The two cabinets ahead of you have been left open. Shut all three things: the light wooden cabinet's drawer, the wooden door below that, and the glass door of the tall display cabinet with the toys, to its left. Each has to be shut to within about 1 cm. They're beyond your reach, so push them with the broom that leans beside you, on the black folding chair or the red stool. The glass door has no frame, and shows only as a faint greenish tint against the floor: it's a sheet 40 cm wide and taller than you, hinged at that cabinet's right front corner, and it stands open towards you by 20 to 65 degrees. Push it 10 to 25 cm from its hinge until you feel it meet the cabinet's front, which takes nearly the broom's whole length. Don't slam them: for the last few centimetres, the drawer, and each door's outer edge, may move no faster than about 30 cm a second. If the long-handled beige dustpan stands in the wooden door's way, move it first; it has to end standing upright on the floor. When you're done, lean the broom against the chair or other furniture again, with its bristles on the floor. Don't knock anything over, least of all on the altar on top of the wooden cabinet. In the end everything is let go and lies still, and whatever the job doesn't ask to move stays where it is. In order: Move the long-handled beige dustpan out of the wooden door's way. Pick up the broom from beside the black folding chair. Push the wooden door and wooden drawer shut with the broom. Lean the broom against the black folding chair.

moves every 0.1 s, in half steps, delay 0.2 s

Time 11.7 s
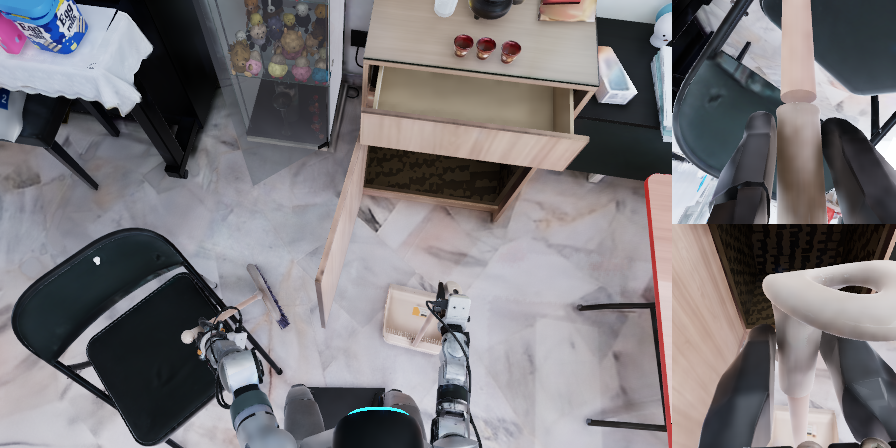C569 R567789319510537592599499490022e555754236 L412804296443570542481539410022e455730263

R497490504 L509468495504506501490e393556320
R500494502 L509470493504506499490e393556320
L511472491504506499490e393556320
L512476487502506498490e393558320
L512478485500506498490e393558320
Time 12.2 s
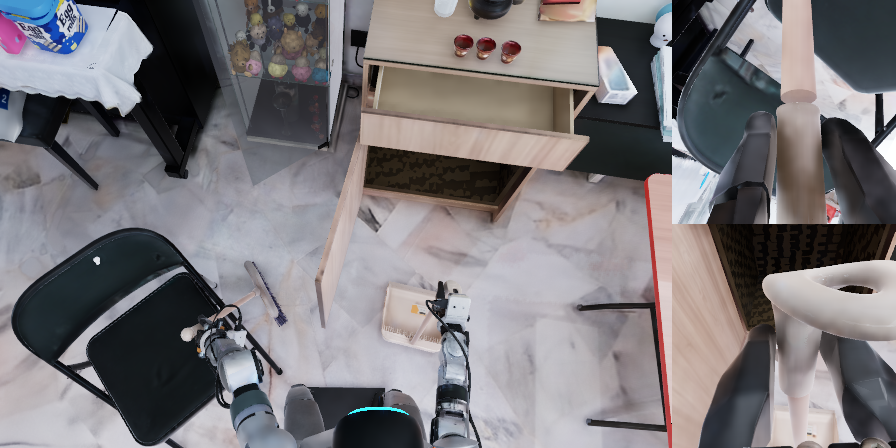C569 R567788320510536593599500490022e555754236 L412802298442569543481540410022e455730263

L512478483501506496490e393558320
L514478484501506496490e393558320
L514478484501506496490e393558320
L514478484501506496490e393558320
L514478484501506496490e393558320
L514478484501506496490e393558320
L514478484501506496490e393558320
L514478484501506496490e393558320
L514478484501504496490e393558320
L514480484501504496490e393558320
L514478484e393558320
L514478484501504496490e393558320
L514480484501504496490e393558320
L514478484e393558320
L500500500500500500490e500502500
L499502504502498498490e500504498
L499504506504494497490e501510494
L501508510505490495490e503516490
L503512510507484493490e504522488
L508516513508482489490e506526485
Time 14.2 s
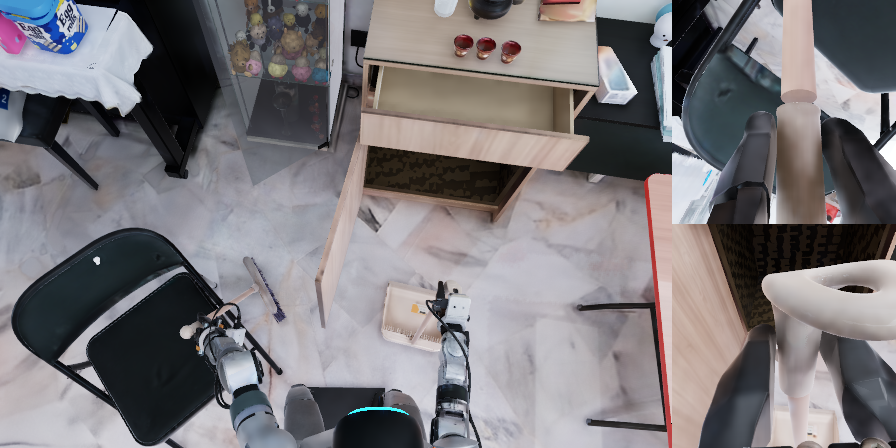C569 R567788320510536593599500490022e555754236 L411802299442568545481542411022e455730263

L510514515510482485490e506528483
L512512518514480484490e507528481
L512508518515480482490e507530477
L514506516515478480490e507532475
L514504514515478480490e508532471
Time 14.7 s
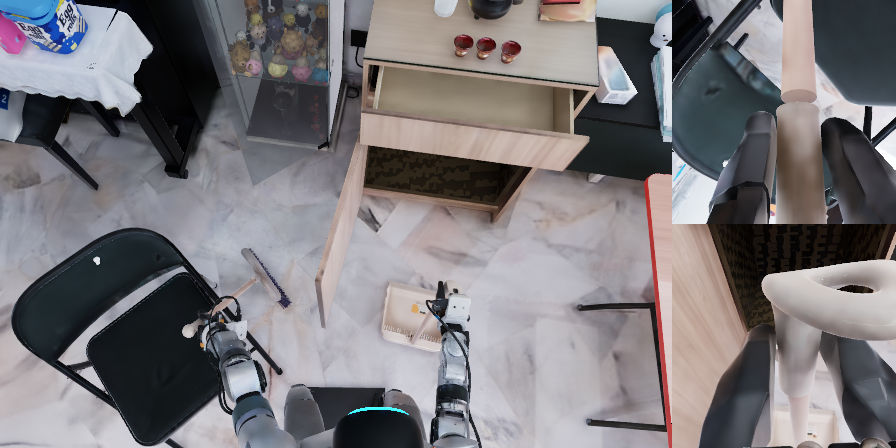C569 R567788320510536593599500489022e555754236 L412805301441570541495547412022e456736259

L515502510515478478490e509536465
L515498508515480478490e510538459
L519494509517484478490e512538459
L515486508517484480490e512530467
L501478504516484484490e508522473
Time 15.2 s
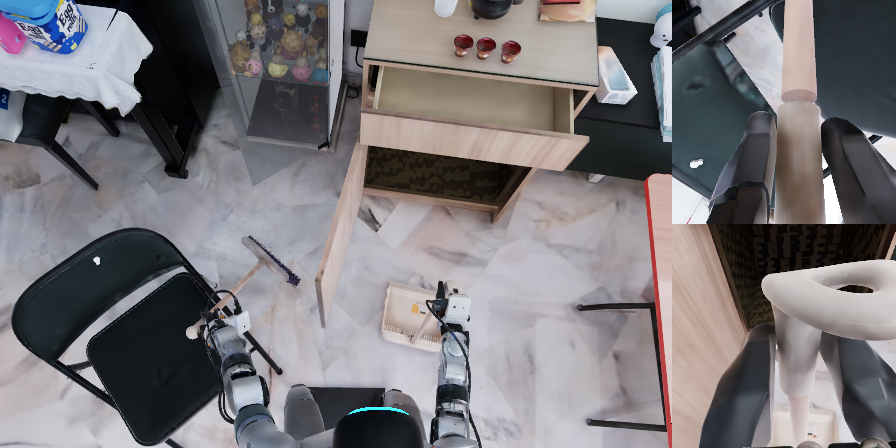C569 R567788320510536593599500489022e555754236 L415807302446575538516554417022e457742253

L505478505516488484490e507518475
L510482503514490484490e507516477
L510486501512490485490e507512481
L508488501510492487490e504508486
L504490501507494491490e503506490
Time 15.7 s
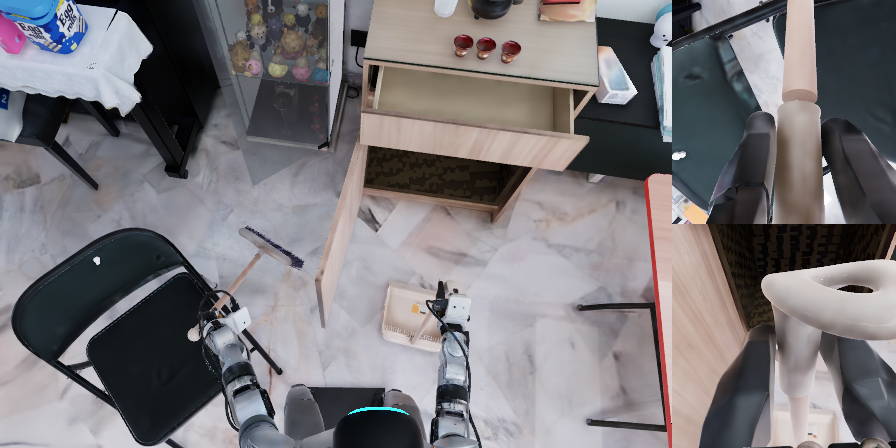C569 R567788320510536593599500489022e555754236 L416804302450577539529558424022e459747246

L504494501505496495490e503504494
L504500501
L506502501
L506502501
L504502501
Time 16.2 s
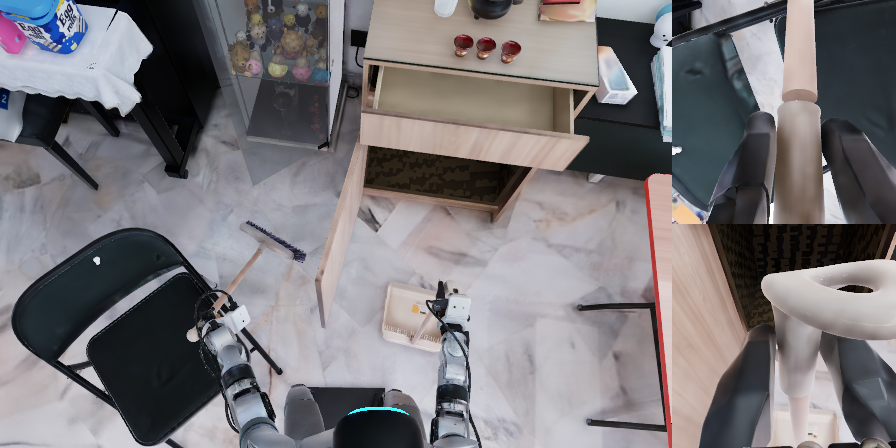C569 R567788320510536593599500489022e555754236 L416802302451578540533558426022e459748245

hold
hold
hold
hold
hold
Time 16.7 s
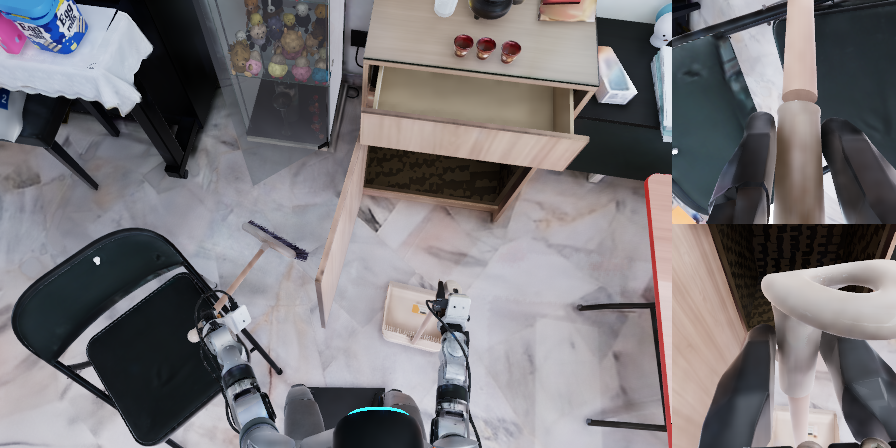C569 R567788320510536593599500489022e555754236 L417802301452578540534558426022e459747245

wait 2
Le473492490
Le449478489
L504504499e436464497
L511514491e442454510
L507520481493500495490e449446521
L488518468490496501490e456438530
L457508458489488509490e464432540
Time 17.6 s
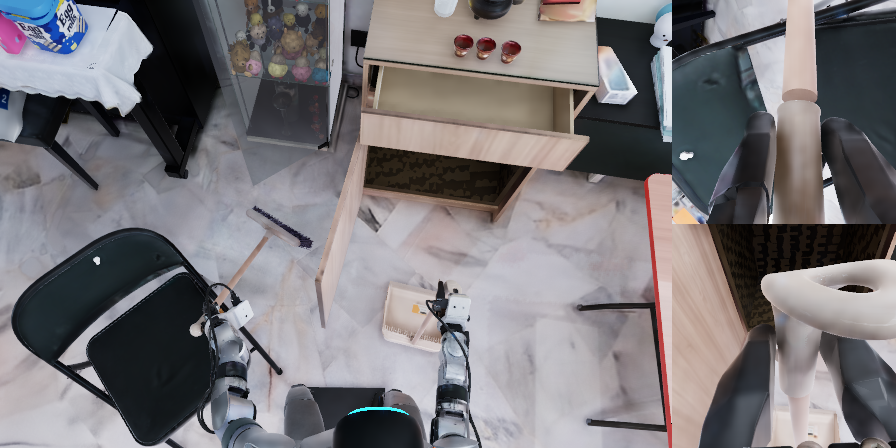C569 R567788320510536593599500489022e555754236 L420801306455577545533561428022e450742246

L425494454492482517490e475442535
L423492455494482517490
L428486466496484518490
L437472490504486517490
L455470506506492513490
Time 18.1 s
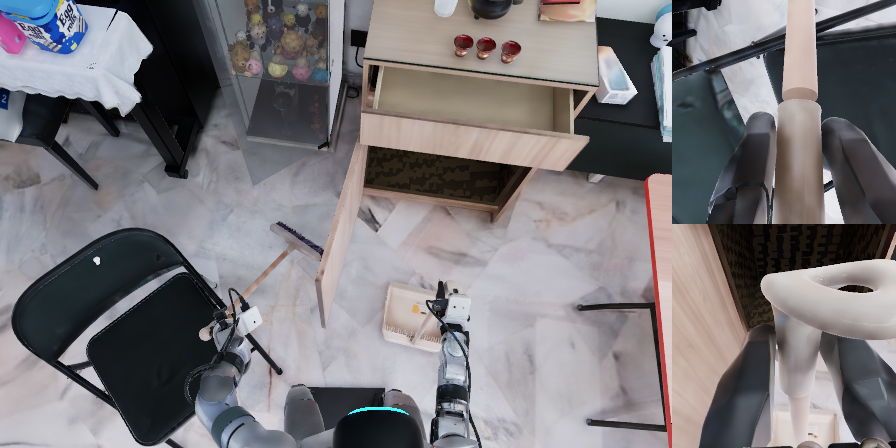C569 R567788320510536593599500489022e555754236 L423806302460582541534555424022e446734252

L479482505505496507490
L499502494
L505518480493498495490
L501516480492498497490
L498508488
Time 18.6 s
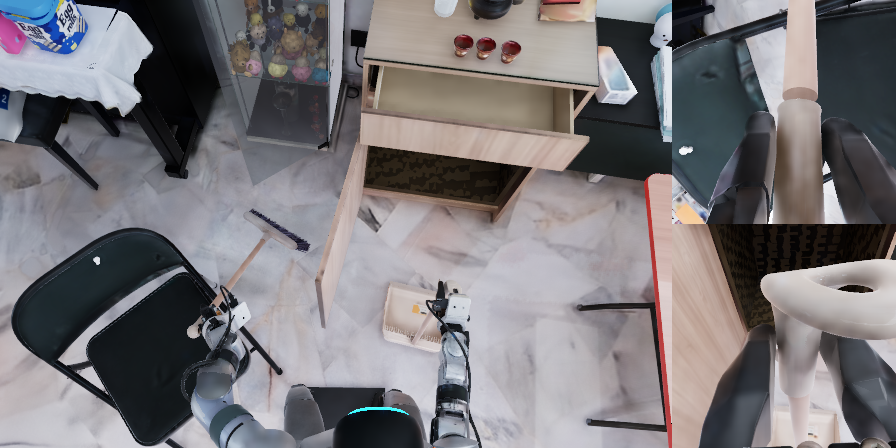C569 R567788320510536593599500489022e555754236 L417801304452576543533561428022e445732253

L495500495
L496498499
hold
hold
hold
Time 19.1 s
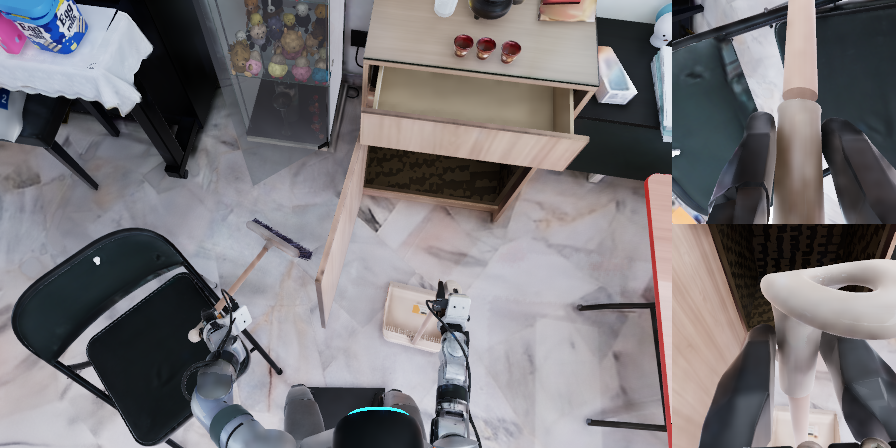C569 R567788320510536593599500489022e555754235 L417802302453578541534559427022e445732253

hold
R509500493
R516500484
R525500481
R529496482
R529496482
R529494480
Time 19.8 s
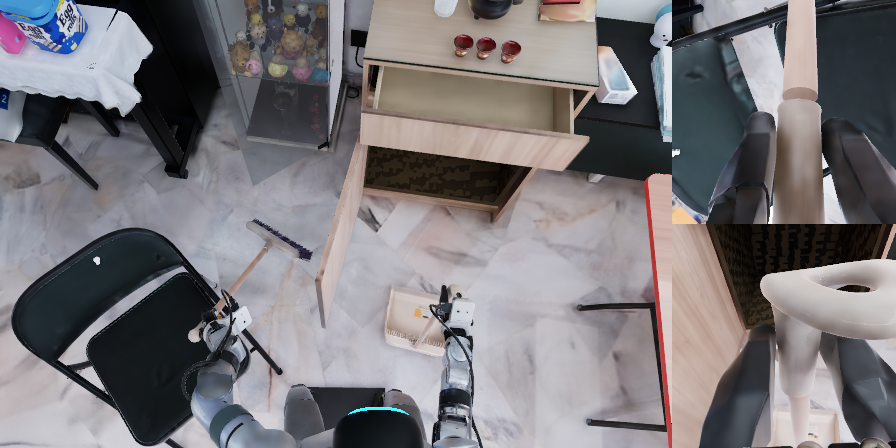C569 R569789317510536593599500489022e556754233 L417802302452578541534559427022e445732253

R529494480
R526494483
R526496483
R529496482
R533496478502502500490
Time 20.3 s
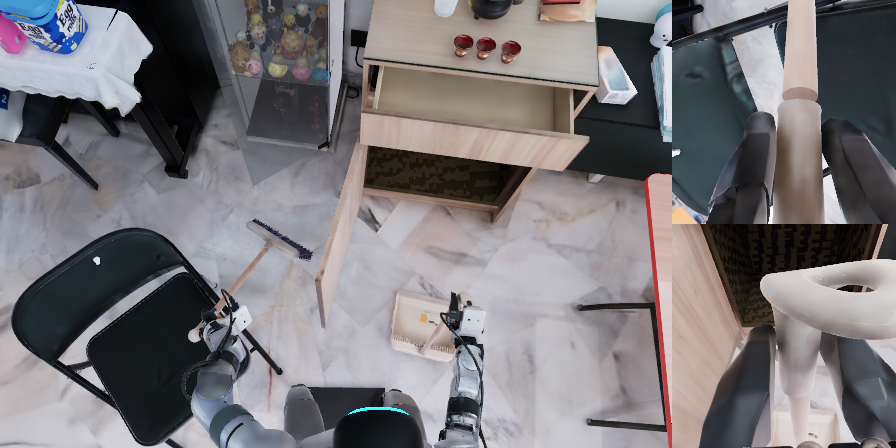C569 R574788313510536593599500490022e558754230 L417802302453578541534559427022e445732253

R533496478
R531496478502504500490
R531494478
R533494478502504498490
R533496482
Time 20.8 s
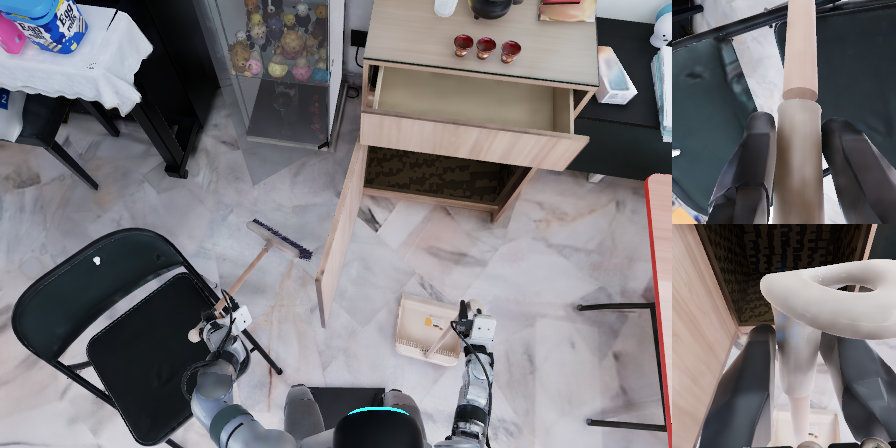C569 R580789308510536593599501489022e560753227 L417802302453578541534559427022e445732253

R533496480500508498490
R535500478500512500490
R536502475498514500490
R535500476500516500490
R536500475500516500490
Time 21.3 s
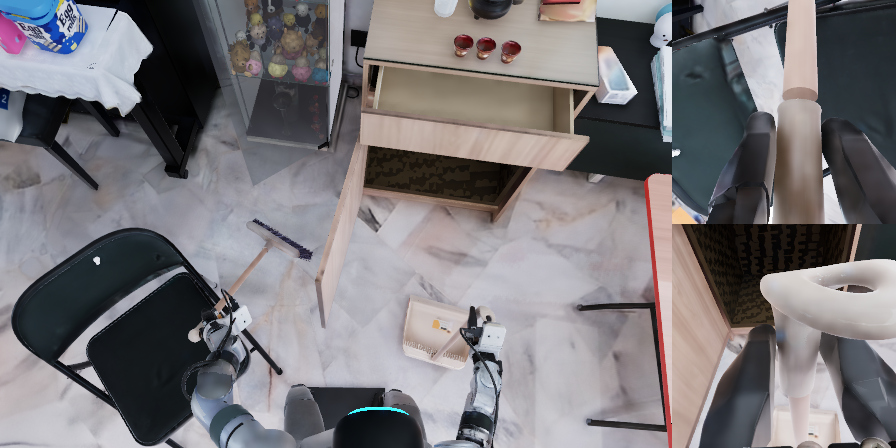C569 R585788304514535593599500485022e561753224 L417802302453578541534559427022e445732253

R535500476500516500490
R529500480500512500490
R531498478500512500490
R531498476500514500490
R536500475500518500490
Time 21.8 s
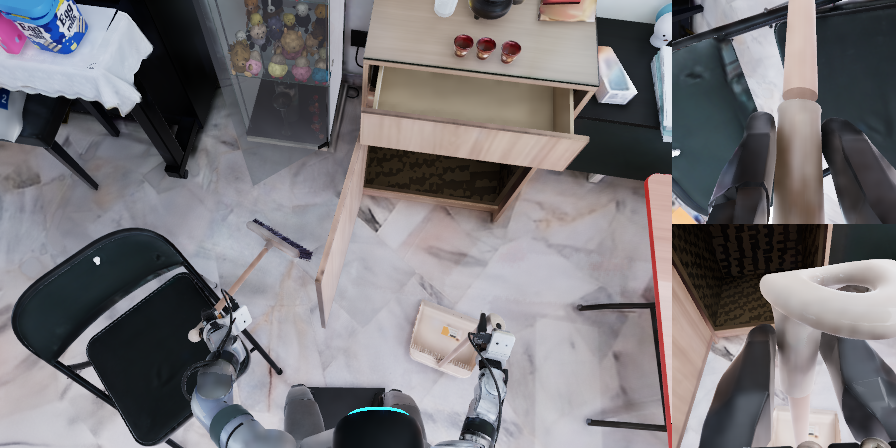C569 R591788300522536591597500476022e561753222 L417802302453578541534559427022e445732253

R536500475500518500490
R536502473500516500490
R536502473500516500490
R536502473500516500490 L501502496501498496490
R536502473500518500490 L501502492503494492490
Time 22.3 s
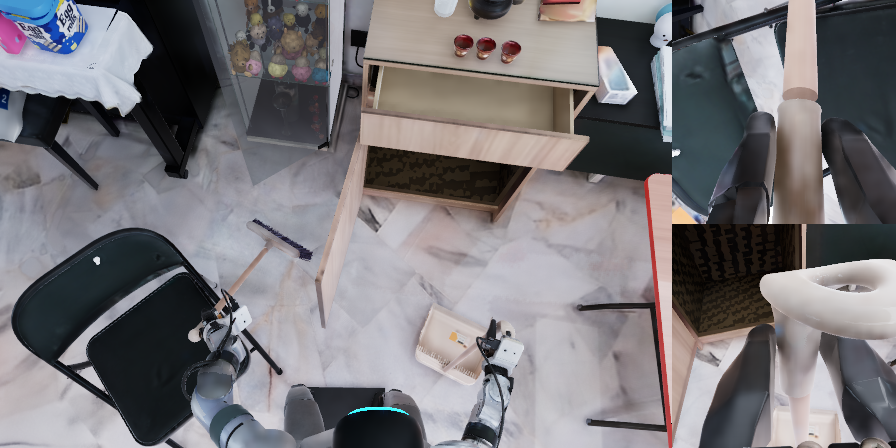C569 R596788296532535588594500466022e560753220 L417802302453578541534559427022e445732252

R536504471498518500490 L504504488506492489490
R535504468498518500490 L506504487506492489490
R536504469498518500490 L508504489508494489490
R534502470500516500490 L508504489508494489490
R536500473500516500490 L507504491508492489490
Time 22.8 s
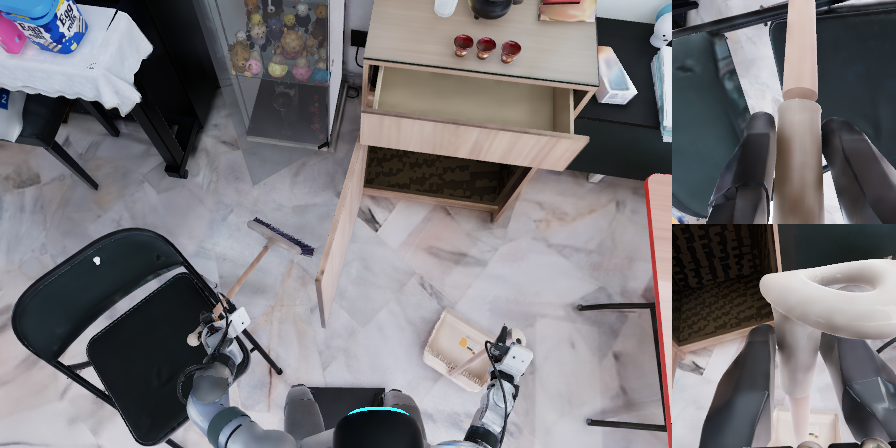C569 R602788291541535584590500456022e560753219 L417803299455580540540559430022e443731251

R536504471498518500490 L507502493508492487490
R537506467498518500490 L507500493508492487490
R537506467498518502490 L509500491508494487490
R535504466498518502490 L511500491508494487490
R535504468498518500490 L513500494510494487490
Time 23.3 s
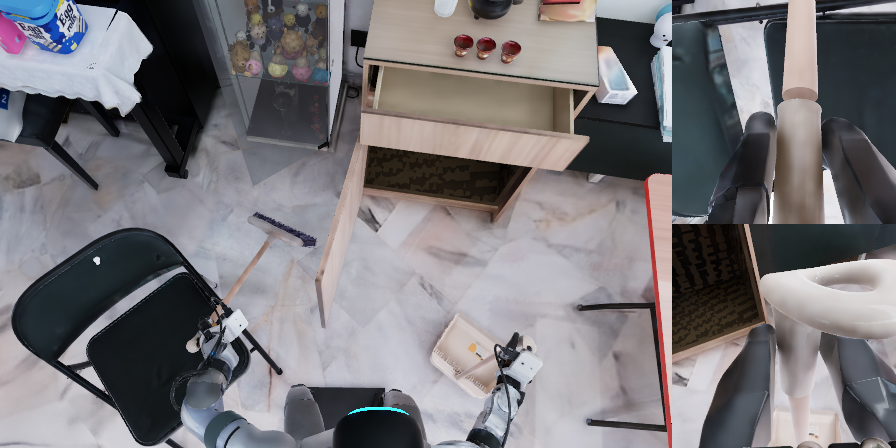C569 R608788287550534579585501447022e560753218 L417803297458581541549558435022e441730248

R535506466496516499490 L515500496510494487490
R537506467498516500490 L515500496510494487490
R536504469498516500490 L513498496510494487490
R539500467498518500490 L513498494510494487490
R538498469498518498490 L515498494510494487490
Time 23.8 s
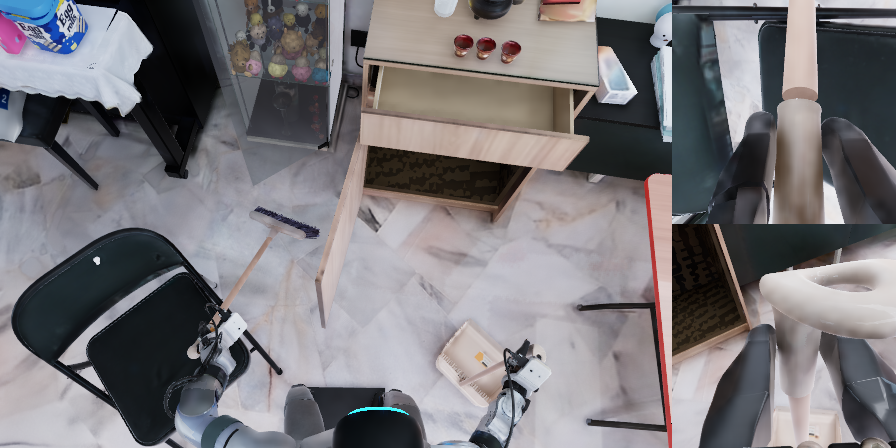C569 R614789282558535573578501438022e560753218 L418803294461582542557557441022e439729245

R538498471498516498490 L515498496510494487490
R538500469498516498490 L516496498512494485490
R539498467498518498490 L518496498512494485490
R538498469498518498490 L520496499512494485490
R538496469498516498490 L520494499512494485490
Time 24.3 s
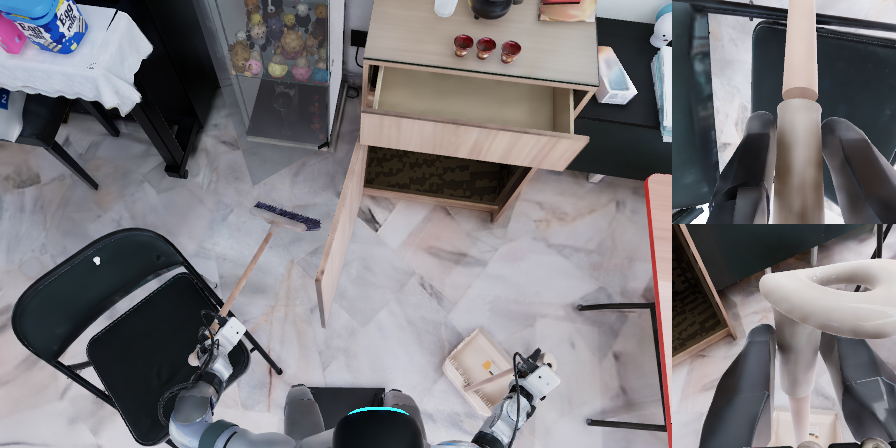C569 R620789277566536566571501429022e561753218 L419803291465583544564556447022e437728242

R538498469498516498490 L519494496512494485490
R539498467498516498490 L518494498512494485490
R538498469498518498490 L520494501512494485490
R539496467498518498490 L522492501514494486490
R539498467498518498490 L522492501514494486490
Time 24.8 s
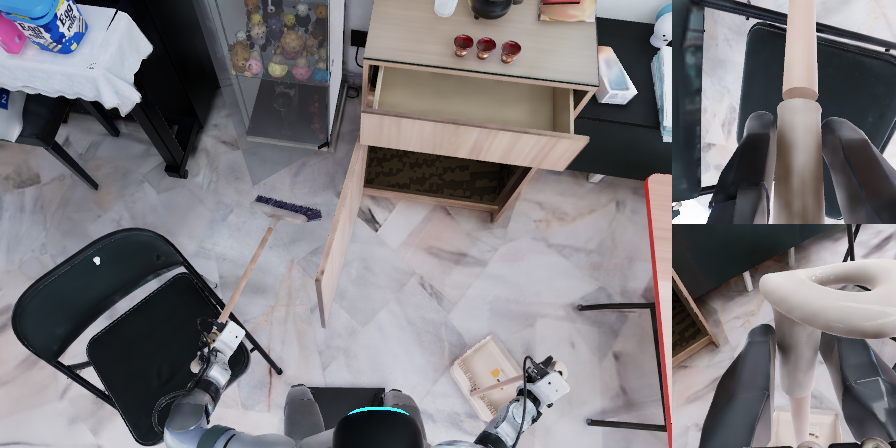C569 R626790273573536559563501422022e562752219 L421803288468583546571553454022e436727239

R539498467498516498490 L522490501514494486490
R539496467498516498490 L524490501514494486490
R539496467498516498490 L524490501514494486490
R528502473498512498490 L530488500517494482490
R519506482498508498490 L534484499519492478490
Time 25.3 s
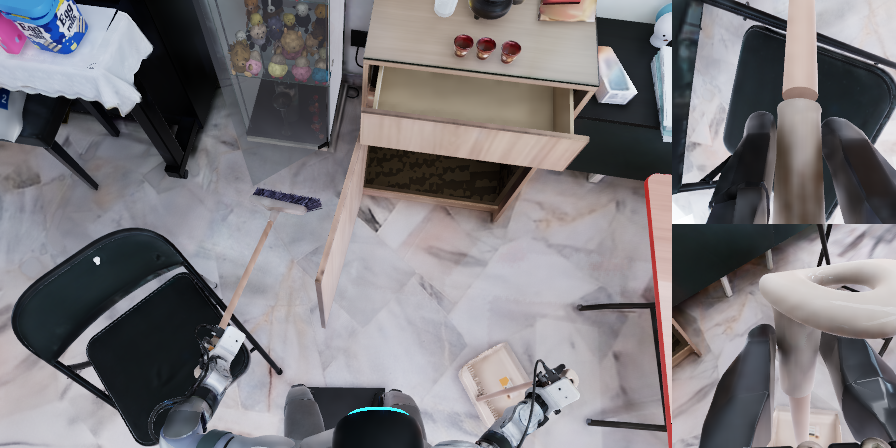C569 R632790268579536551554501416022e563752221 L423802286471582548577550461022e434726236

R512510487 L538480499521490477490
R512506487 L535482507519492480490
R512504487 L535480507519494480490
R512504489 L538480505519494480490
R511506491 L542478500519494478490
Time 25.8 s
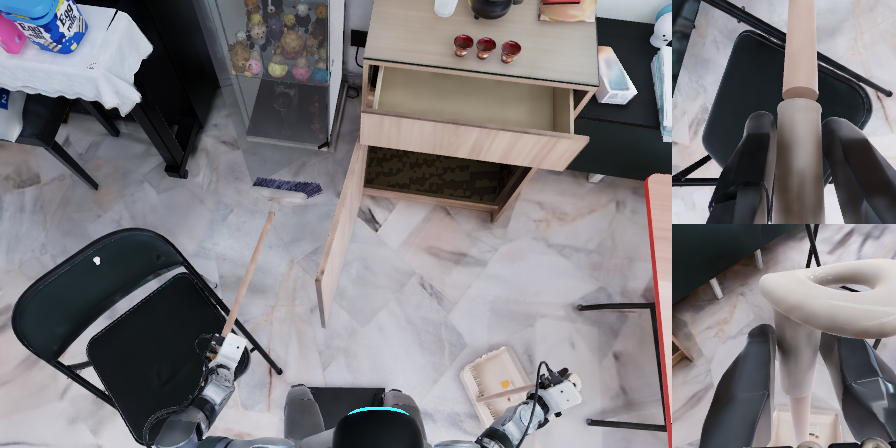C569 R633792266581536547550502413022e564752223 L427801283475581553585544471022e433725232

R509506491 L544478502519492478490
R510504489 L544474506519494478490
R510502489 L543474510519494478490
R512502489 L545474508519494478490
R510504489 L548474506519494476490
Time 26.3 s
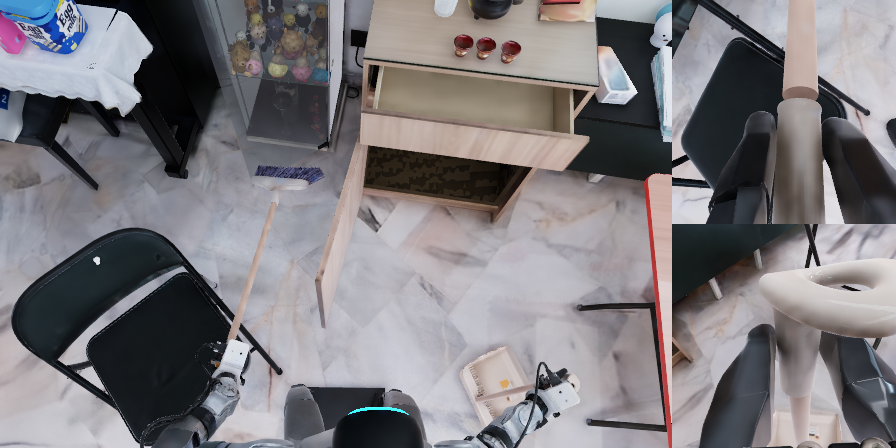C569 R633794266581535547550502413022e565752225 L433798280480580557591537480022e432723229

R508506489 L541476508519496480490
R506506489 L539474509519498482490
R506508489 L541472510519498480490
R506508489 L547470510519498480490
R506508487 L549468511519496478490
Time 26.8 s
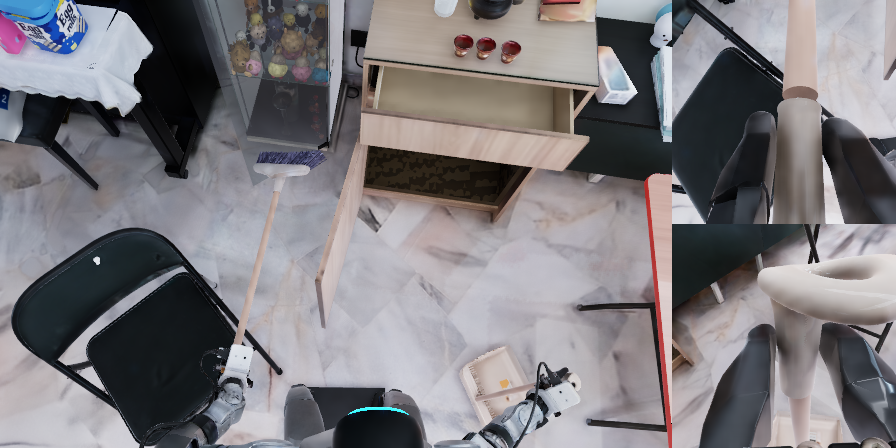C569 R634794267581534548550502413022e566751227 L439795279485577563594530487022e432722227

R504508486494500501490 L547468510519496478490
R504508486494500503490 L535474511517498482490
R504508488494500501540 L535474511514498484490
R503508490496500501540 L541472510514500484490
R501506494498500502539 L547470508517500480490
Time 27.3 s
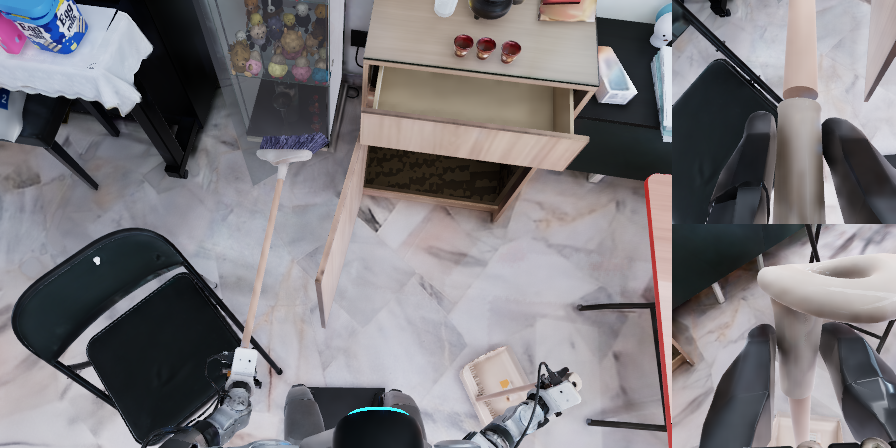C569 R635794267581534548550502414025e566751227 L444792279489573568597523492022e432722225

R500496502502500498519 L547468510519500478490
R499494504502500498505 L547464514521498481490
L545466514519500482490
L547466514517500480490
L549468511517502480490
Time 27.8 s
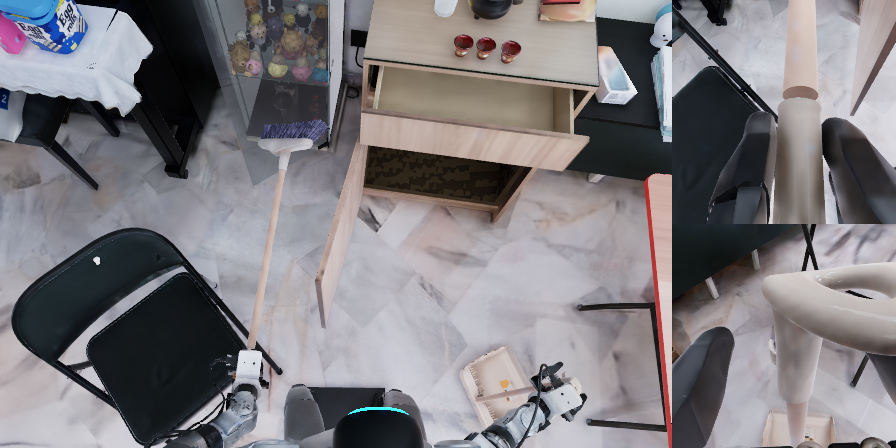C569 R635794265581535547550500413068e567751227 L449788279492569572599516496022e432722224

L551466511517502478490
L551464511519500478490
L551462513519500478490
L549462513519502480490
L549462511517502480490
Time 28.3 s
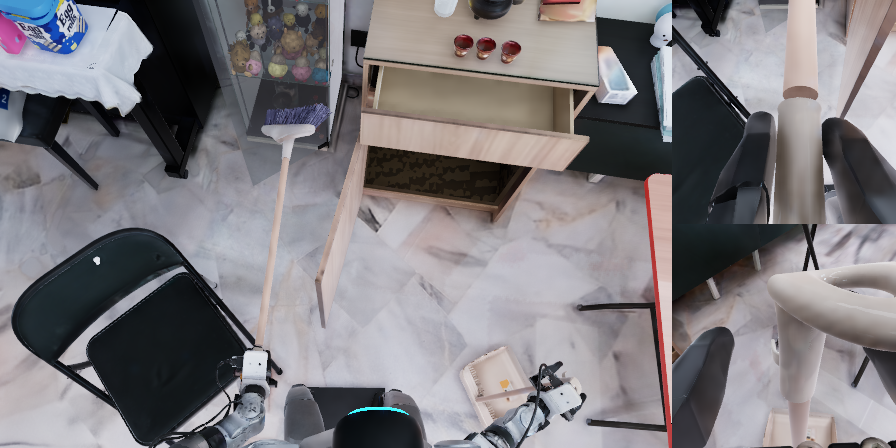C569 R635795265581535547550500413068e567751227 L455784280495565576600509499022e432723223

L551462511517502478490
L551460511517502478490
L549460511519502478490
L551458511519502478490
L551458509519502478490
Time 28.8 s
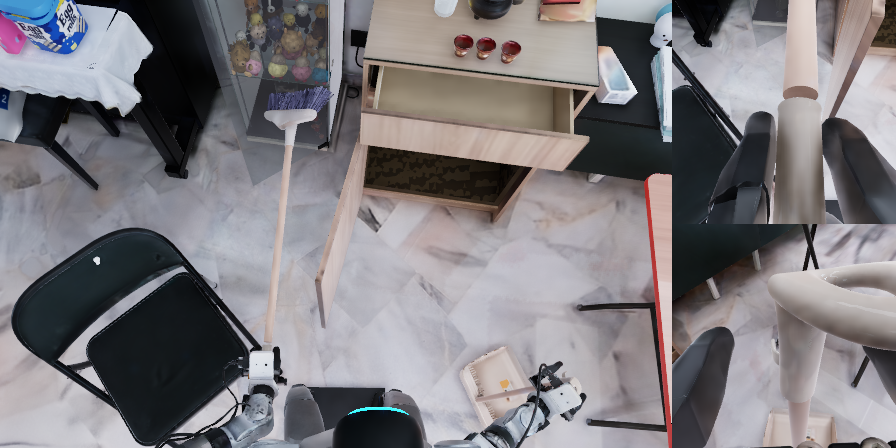C569 R635795265581535547550500413068e567751227 L461780282498560580600501501022e433725223

L541466508515502482490
R496498497 L541466508515504482490
R491496495 L543464508515504482490
R487492494 L551458509517504480490
R486488496 L553454509519504478490
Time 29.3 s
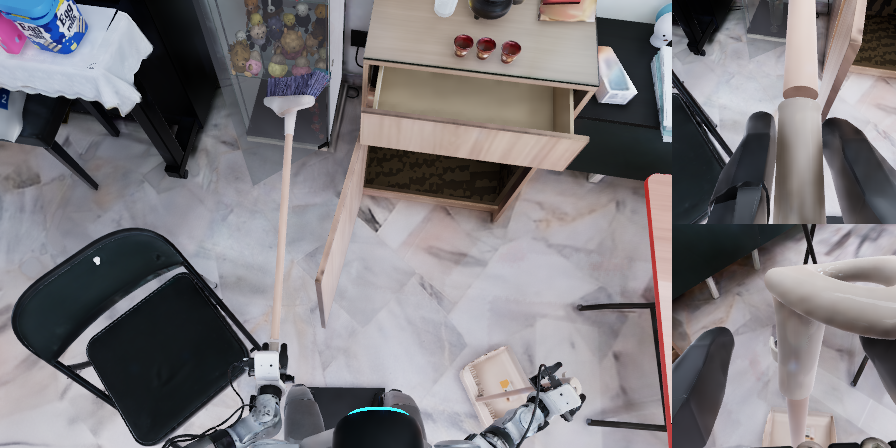C569 R634795265581535547550500413068e566751226 L465777283500555584600495503022e434727222

R488488498 L553456509519504478490
R488488498 L550458507517504478490
R492492499 L544460506515504482490
R486490496502496500500 L543458508515504482490
R481488489500492500500 L547458508517504480490
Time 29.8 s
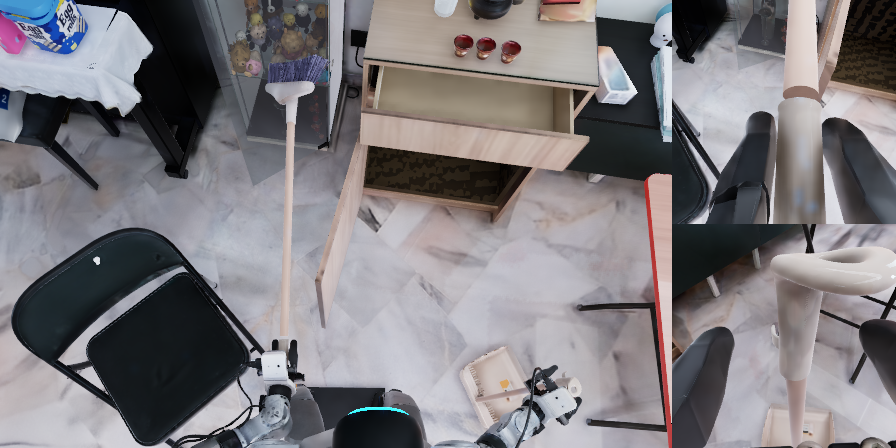C569 R631793263581535547550500413068e562752220 L471772284502549587599487505022e435730222

R475484489502490500500 L551458509517504480490
R475482493502490500500 L551458509517506482490
R475482493504490501500 L549456509517506482490
R475484491502492498500 L548458506517506482490
R479486491502492498500 L546458506515504482490
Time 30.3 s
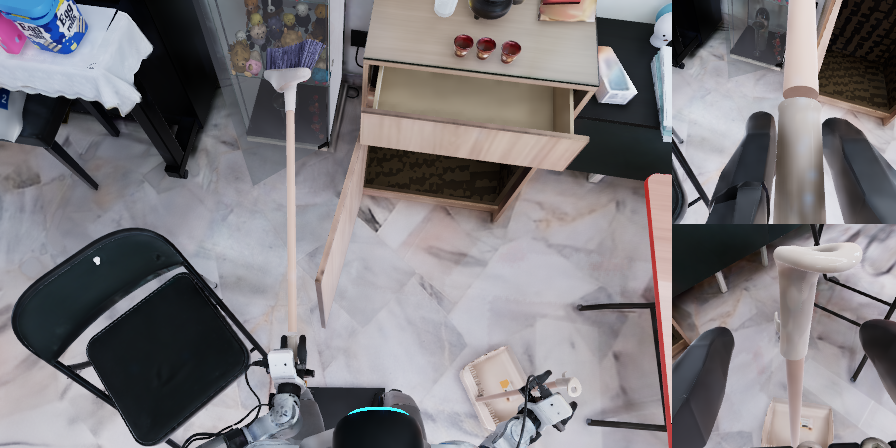C569 R626791260578536551555499416068e558752214 L477768286504544590598480506022e438734222

R486488496502494500500 L538462503514504486490
R487490494502494500500 L536464503512504485490
R485492492502494500500 L536466503512506485490
R485492490502494500500 L538466505512506485490
R487488492502494500500 L536466505514506488490
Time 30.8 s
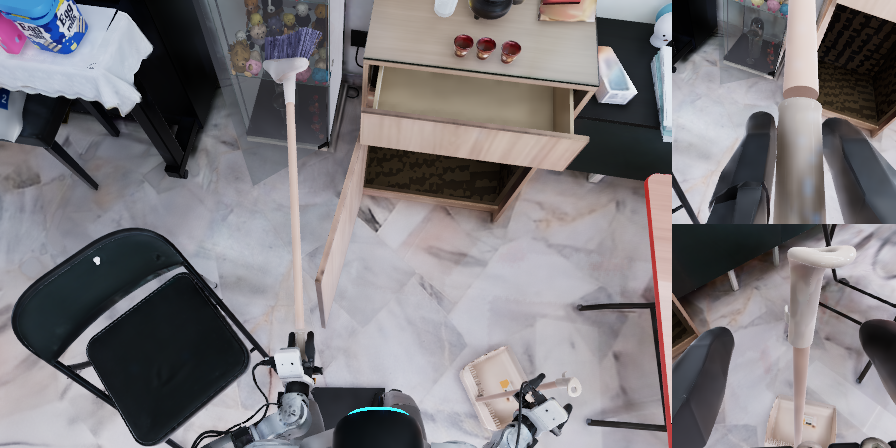C569 R622789259575535556560500420068e555751209 L481765287504540591596475507022e440738223

R489490492502494500500 L536466503514506488490
R489492490500494500500 L534466503514506488490
R491494491 L532468502512506487490
R491494491502496500500 L530470502510506489490
R493494493 L530470502510506489490
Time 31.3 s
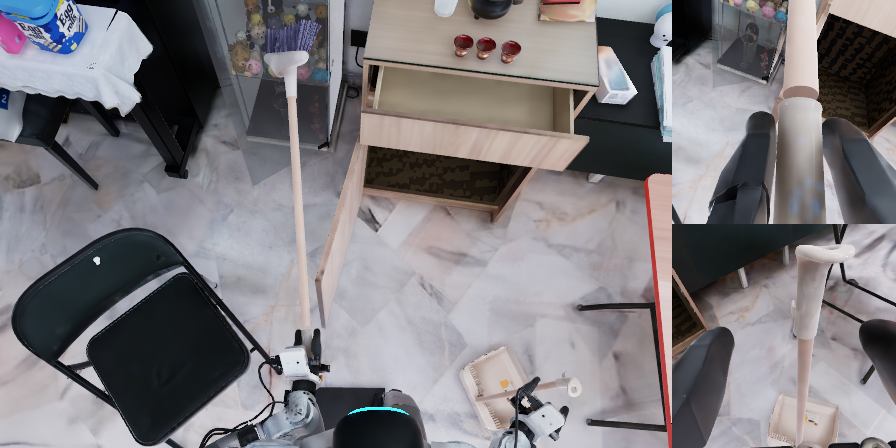C569 R619787257572535560564500423068e554750205 L484763288505537593595471507022e443740224

R495494491502498500500 L530470500512506489490
R495494491500498498500 L530468500512508487490
R495494491 L528468502512506489490
R495494491500496498500 L528468502512506489490
R495492491 L528470500512506489490
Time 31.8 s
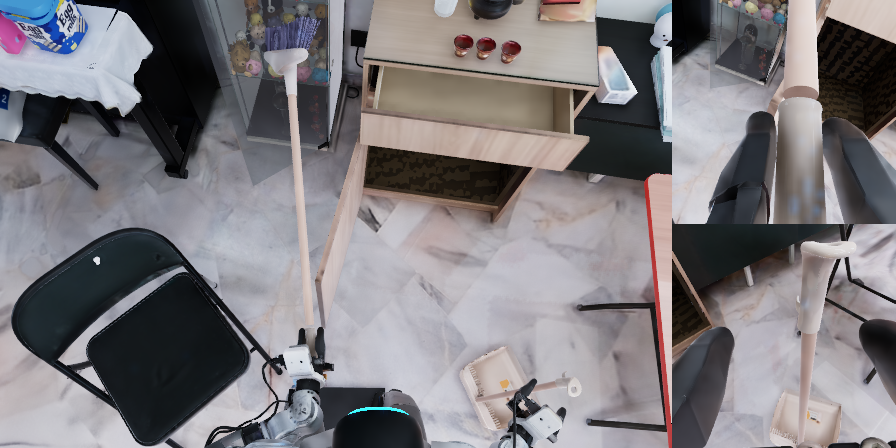C569 R617787256570535562566501425068e552749203 L486762289505537593595470507022e444742225

R495494491 L526470499512508489490
R497492492500498498500 L528470502512508489490
R495494491500496500500 L528470502512506489490
R495494491 L528470500512506489490
R497494492 L526472499512506489490
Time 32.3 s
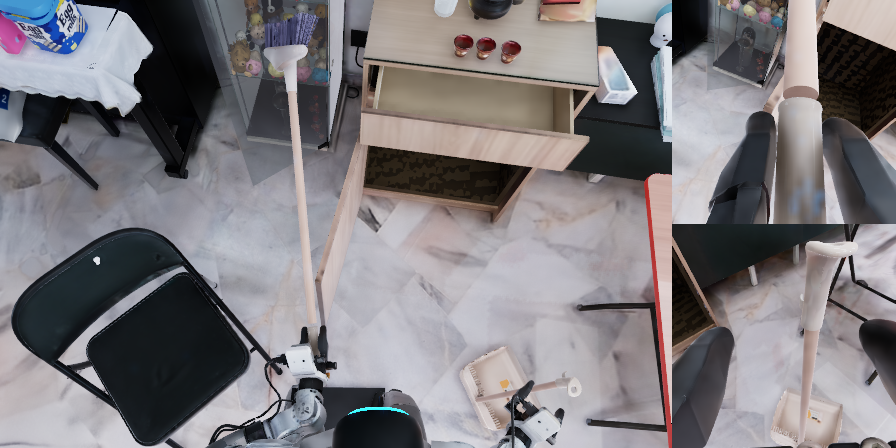C569 R615786255568535564568500427068e551749202 L488761290505535593594468507022e445743225

R499496492 L522472499509506491490
R501498492 L522472499509508491490
R501500492 L520474499509508491490
R503500492 L520474499510508489490
R503500492 L520474499509508491490
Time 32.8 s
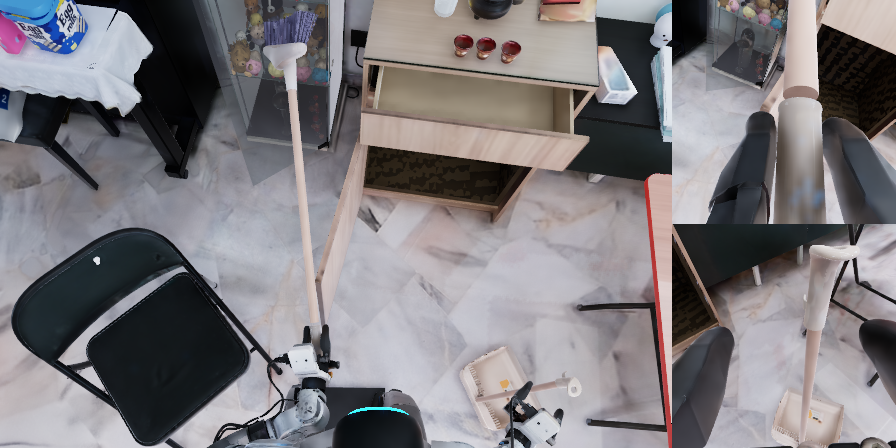C569 R614785255568535565569500428068e551748201 L489761290504535594594467508022e446744226

R503500494 L520474499509508491490
R503500494 L516478498509506493490
R503500496 L510486499507504495490
L504494499
hold
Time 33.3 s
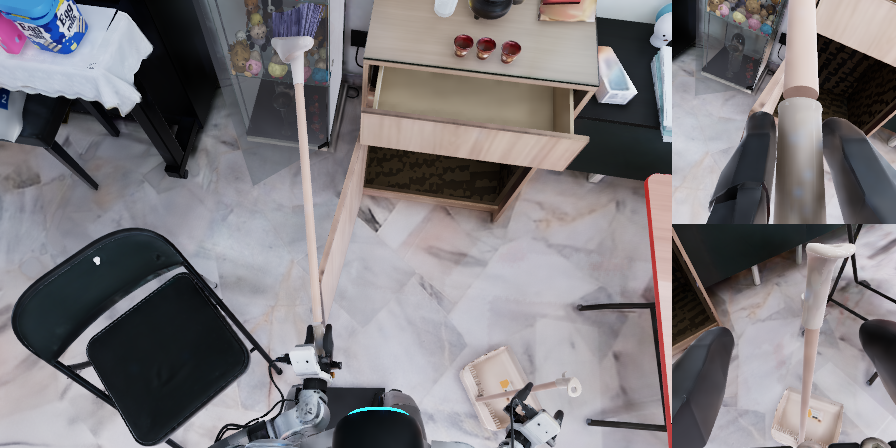C569 R614785255568535565569501427068e551748201 L491758290508531595593464504022e447744225

hold
hold
hold
L515502522496492497490
L528506544494484497490
L541508558490480499490
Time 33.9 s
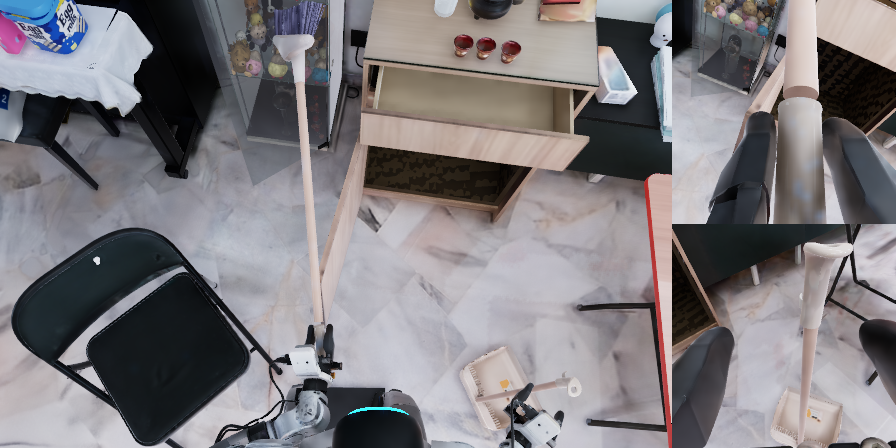C569 R614785254568535564569500427068e551748201 L492757290509530595593463503022e448745226

L541514558485480504490
L535514543487486506490
L532510545489490509490
L533504553491490509490
L526502550491492509490
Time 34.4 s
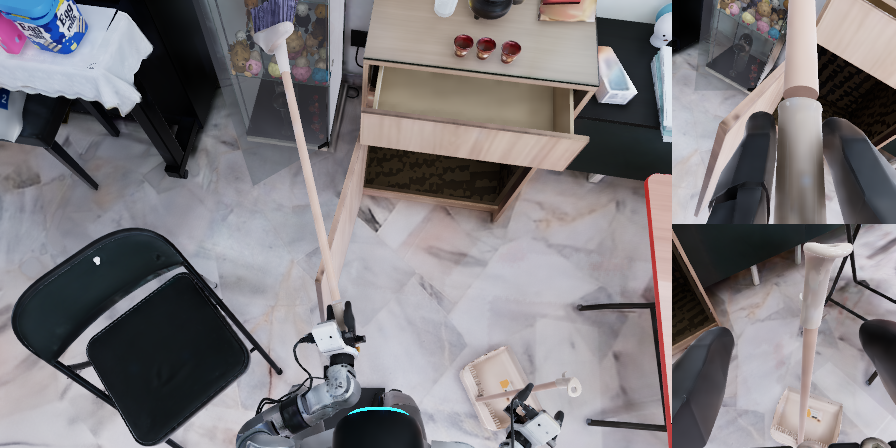C569 R614785254568535564569500427068e551748201 L501756302498533594590459517022e463751237

L511510536492494511490e538498517
L499514526493496509490e524500505
L495506526495496509490
L488500527499496510490
L491498525499498508490
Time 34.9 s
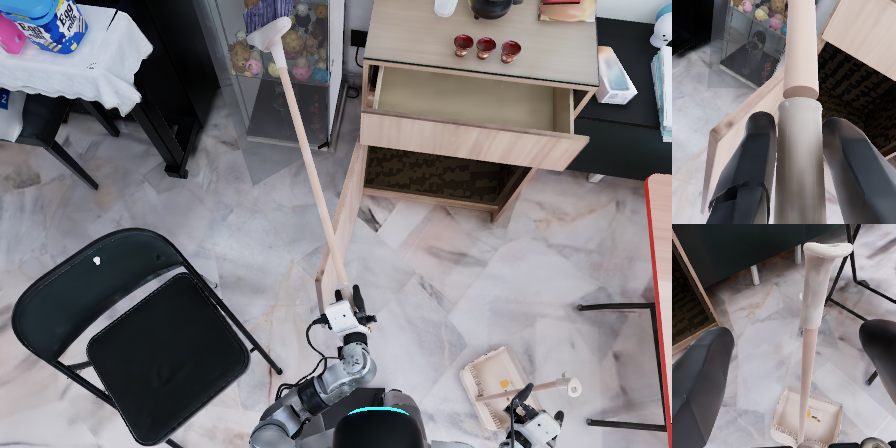C569 R614785254568535564569500427068e551748201 L504756310490538592590464525022e472751243

L489504523497498508490
L483502524497498508490
L479504523497498510490
L479504521497498510490e499498506
L475506521497500510490e496498503
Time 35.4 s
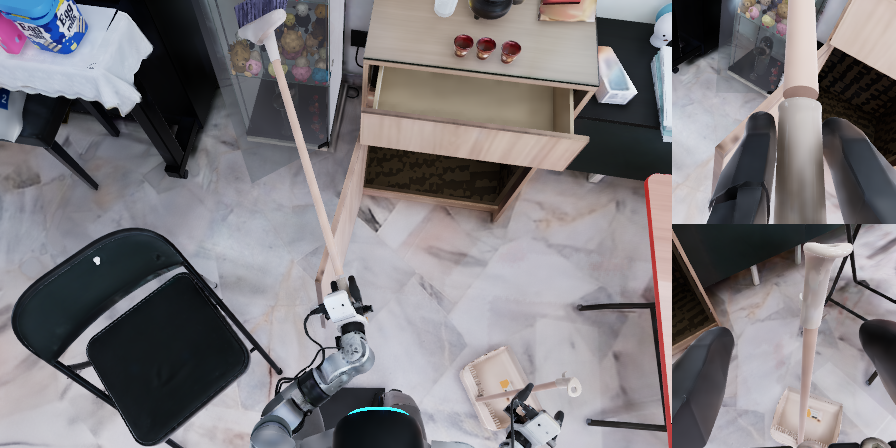C569 R614785254568535564569500427068e551748201 L502756315487538592591467526022e473750246

L469506524496500512490
L462508525496504514490
L454508530496506516490
L441508534496506518490
L434508538495508520490
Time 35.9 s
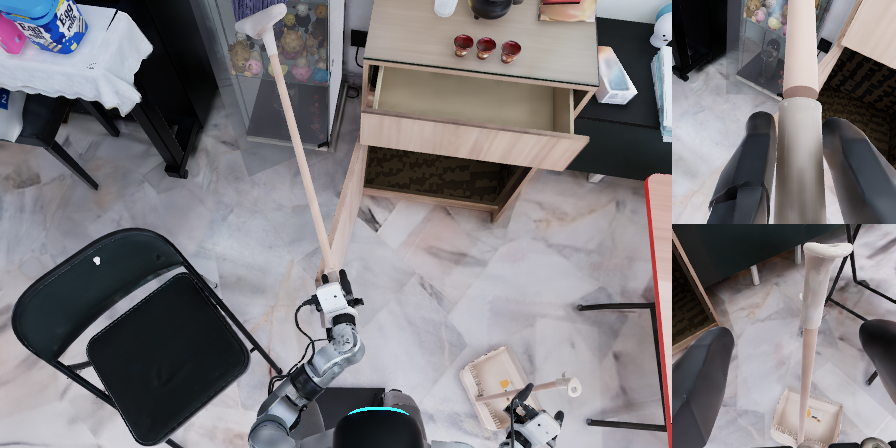C569 R614785254568535564569500427068e551748201 L496758319485539591593475526022e470749247

L428506537495508520490
L426504537496508518490
L446500529496506512490
L442500527497506510490
L434498527496504512490
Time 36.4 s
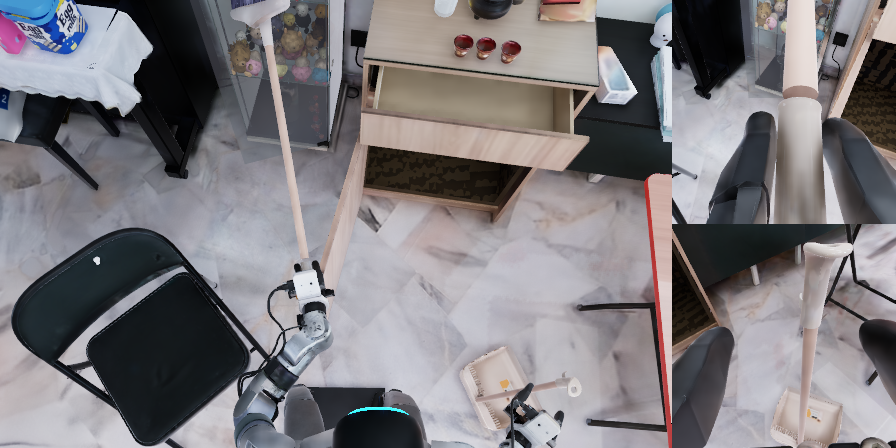C569 R614785254568535564569500427068e551748201 L481761326484539591597491521022e459746248

L432494527498502512490
L427490531498502512490
L421488532498502512490
L421484532499502510490
L423480534499502510490
